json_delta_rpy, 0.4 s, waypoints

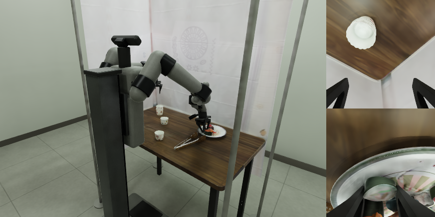R 475 -199 26, -2 -22 -97, 100 -7 -1, 37. L 530 308 192, 11 7 -99, -58 82 0, 78. Camera -627 -767 625, 72 61 -34, 65 -76 0

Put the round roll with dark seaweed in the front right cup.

{"right": {"position": {"x": -10.0, "y": 23.2, "z": 50.2}, "rotation": {"roll": 0.3, "pitch": -0.2, "yaw": 1.0}, "grip": 0.29}, "left": {"position": {"x": 0.1, "y": 0.0, "z": 0.0}, "grip": 0.88}}
